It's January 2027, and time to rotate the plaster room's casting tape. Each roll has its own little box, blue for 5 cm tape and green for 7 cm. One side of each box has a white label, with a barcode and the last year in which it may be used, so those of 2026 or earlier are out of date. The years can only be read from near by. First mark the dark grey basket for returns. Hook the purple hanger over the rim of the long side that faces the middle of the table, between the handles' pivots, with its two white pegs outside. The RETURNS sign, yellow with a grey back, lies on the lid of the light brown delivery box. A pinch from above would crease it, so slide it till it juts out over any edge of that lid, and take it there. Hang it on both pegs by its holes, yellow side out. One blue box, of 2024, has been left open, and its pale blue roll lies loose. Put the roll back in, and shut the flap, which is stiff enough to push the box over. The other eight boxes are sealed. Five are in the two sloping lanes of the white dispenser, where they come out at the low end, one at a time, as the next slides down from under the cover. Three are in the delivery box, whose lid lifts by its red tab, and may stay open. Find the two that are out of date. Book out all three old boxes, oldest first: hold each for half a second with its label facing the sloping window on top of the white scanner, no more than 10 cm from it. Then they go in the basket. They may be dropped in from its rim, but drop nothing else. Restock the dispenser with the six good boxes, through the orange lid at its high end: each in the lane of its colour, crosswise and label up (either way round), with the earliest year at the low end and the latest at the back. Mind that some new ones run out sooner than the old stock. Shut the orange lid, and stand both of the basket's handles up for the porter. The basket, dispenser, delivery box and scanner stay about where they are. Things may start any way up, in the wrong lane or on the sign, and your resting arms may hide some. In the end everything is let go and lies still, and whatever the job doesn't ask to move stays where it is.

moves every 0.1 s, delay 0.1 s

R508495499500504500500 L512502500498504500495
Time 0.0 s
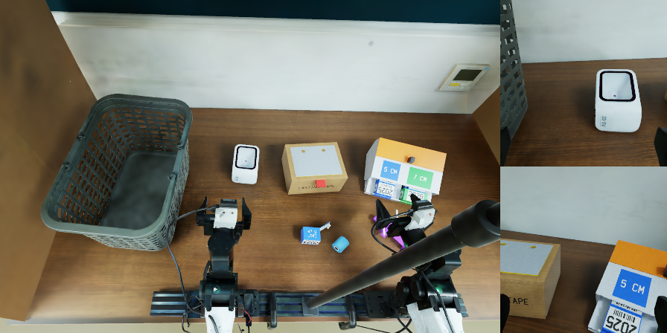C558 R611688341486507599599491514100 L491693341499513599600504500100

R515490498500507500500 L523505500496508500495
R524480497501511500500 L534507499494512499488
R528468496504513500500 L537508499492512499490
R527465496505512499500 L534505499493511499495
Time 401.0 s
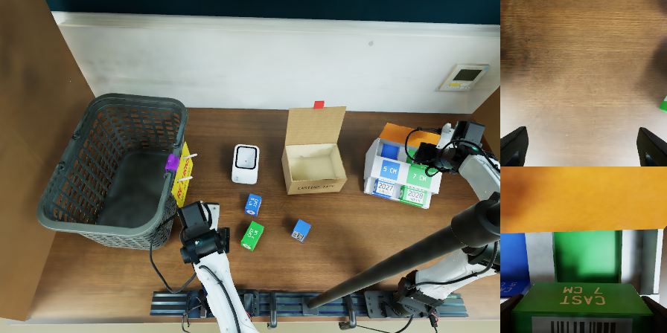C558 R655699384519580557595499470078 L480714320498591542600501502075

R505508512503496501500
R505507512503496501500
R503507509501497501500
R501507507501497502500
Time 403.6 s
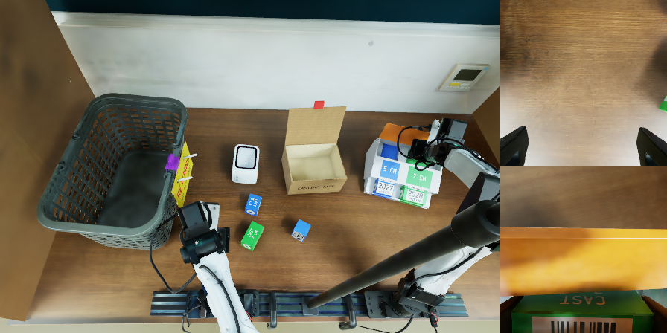C558 R661708395532576556594484469077 L480714320498591542600501502075

R499508497498502498490
R495505496498502498490
R492505497498502498490
R489505498498502498490
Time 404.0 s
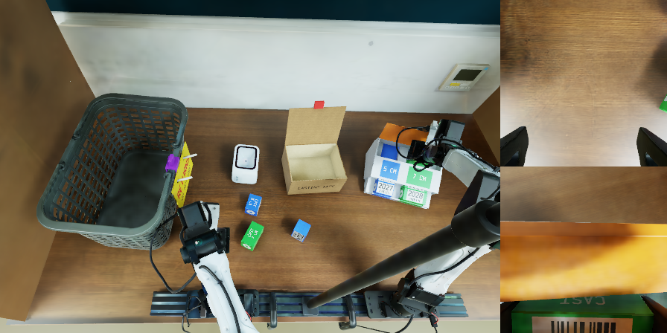C558 R661710396532576556593484468077 L480714320498591542600501502075

R489505498498502498490
R489505497498503499490
R489505497498503499490
R490505497498503500490
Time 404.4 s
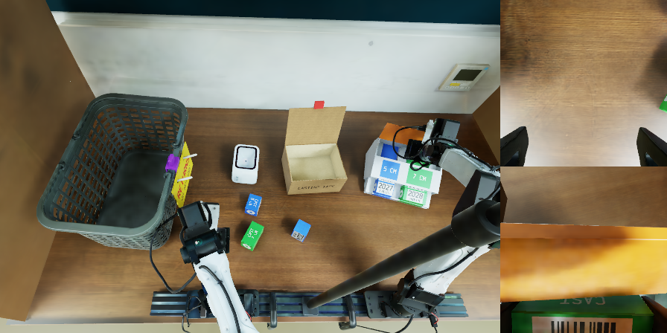C558 R659709397534576556593482469077 L480714320498591542600501502075

R490506497
R490506497
R490506497
R495508497500498507490
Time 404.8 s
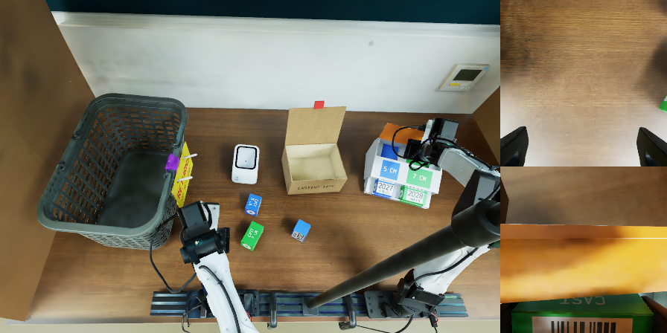C558 R659709397535576555593481468077 L480714320498591542600501502075

R499510497501496513490
R502511497502494517490
R503512497503492518490
R501509498502494513490
R498505498501495508490
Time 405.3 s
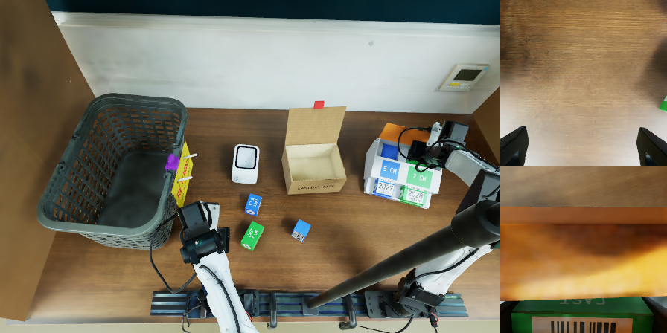C558 R660711396522578559596495471077 L480714320498591542600501502075

R497503499500497504518
R499502498500498502518
R499502498499499501511
R500503497
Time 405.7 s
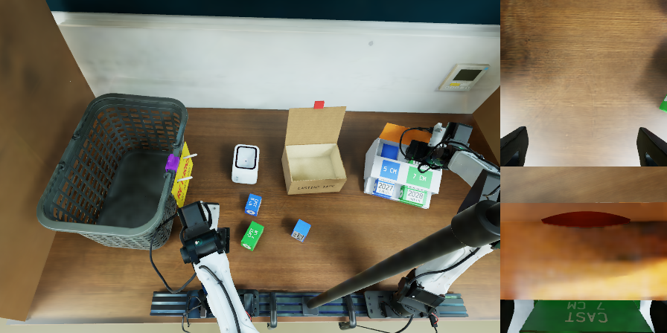C558 R659712397517578560596500473094 L480714320498591542600501502075

R501503497
R501503497
R500497492
R499491488
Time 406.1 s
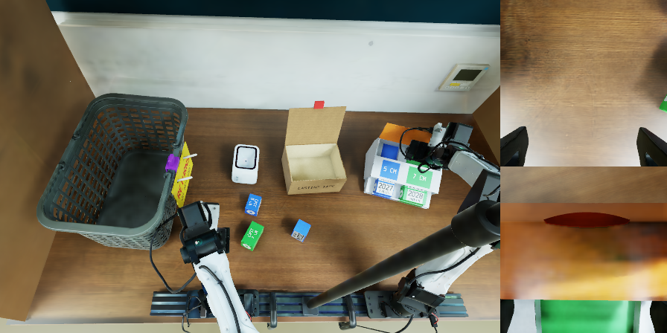C558 R659712396516578560596500474094 L480714320498591542600501502075

R498483486
R497474486
R496463485503500499500
R495459485503500499500
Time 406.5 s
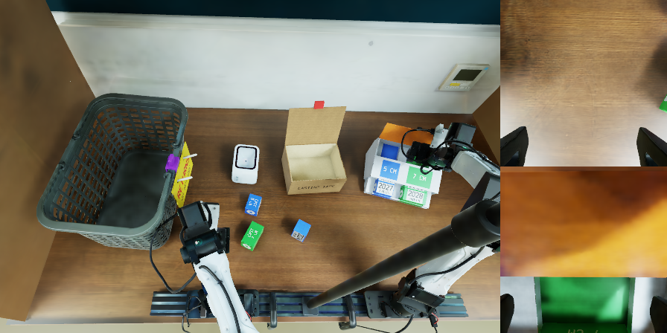C558 R659711393516580558596500473094 L480714320498591542600501502075

R496459487503500499500
R498457490504500499500
R500465496504500498500
R501473499505500498500
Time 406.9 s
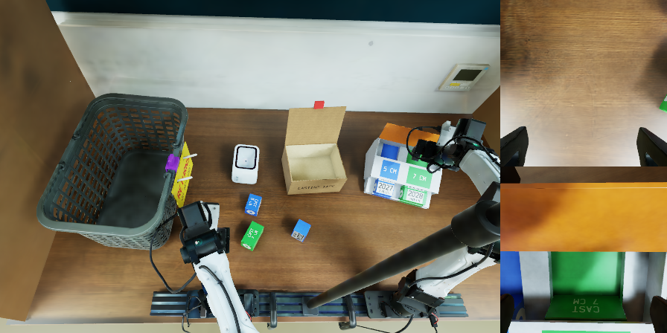C558 R657701388515581557596501474094 L480714320498591542600501502075

R500482500504500498500
R499487499
R500487499
R500487499
